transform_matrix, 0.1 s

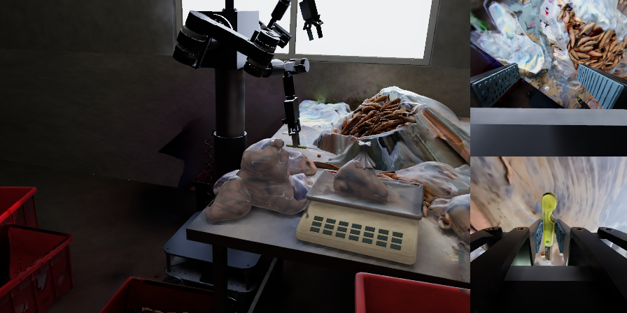R 367 14 47, 17 -1 -98, 4 100 0, 20. L 352 497 475, 32 1 -95, 62 -76 20, 84. Base. Camera 709 -1779 641, -32 88 -34, 94 34 0
right matrix: -0.984 0.038 0.174 0.367 0.037 0.999 -0.009 0.014 -0.174 -0.003 -0.985 0.047; gripper: 0.020
left matrix: 0.722 0.615 0.316 0.352 0.646 -0.763 0.010 0.497 0.247 0.197 -0.949 0.475; gripper: 0.084
base: 0.000 0.000 0.000

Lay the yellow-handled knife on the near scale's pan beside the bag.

right matrix: -0.984 0.039 0.174 0.367 0.038 0.999 -0.010 0.014 -0.174 -0.003 -0.985 0.058; gripper: 0.015
left matrix: 0.722 0.615 0.316 0.352 0.646 -0.763 0.009 0.497 0.247 0.198 -0.949 0.475
